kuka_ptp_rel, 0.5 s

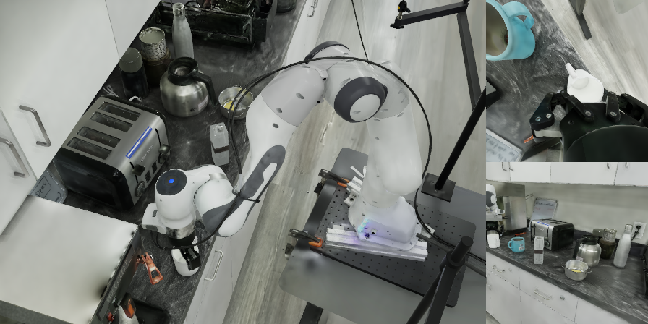R joints 24 21 22 -118 -10 138 -10, 417 418 56, 0 0 -100, -87 49 0, 73. Camera -20 952 1315, 27 -56 -78, -90 -44 0

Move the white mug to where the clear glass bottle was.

PTP_REL {A1 0.00, A2 0.10, A3 -0.01, A4 0.21, A5 0.00, A6 -0.11, A7 -0.02}
GRIP(31.8)
